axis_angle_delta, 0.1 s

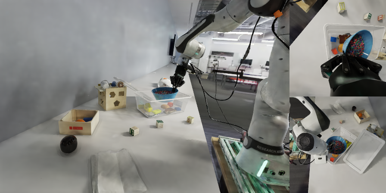R 393 -342 135, 19 25 -95, 69 65 31, 3. Camera 357 616 358, 23 -93 -29, -96 -27 8

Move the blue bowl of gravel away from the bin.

position: -0.8 -3.2 5.3; rotation: 0.54 -0.83 0.15 3.1; gripper: 0.0
